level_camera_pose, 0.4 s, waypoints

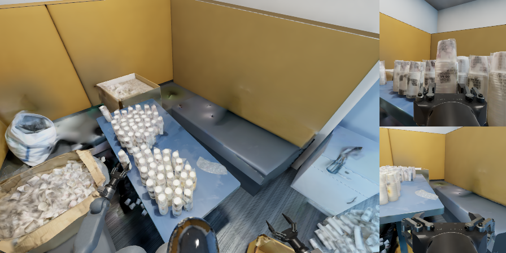R 491 997 316, -32 26 91, 94 -2 34, 103. L -404 1040 667, 28 -10 95, 96 -2 -29, 51. Camera 1431, 3 71 70, 100 -4 0
R623749329468526591594498534103 L399760417528490595596498471051

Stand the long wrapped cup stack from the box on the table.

L400762419528490595596498471032
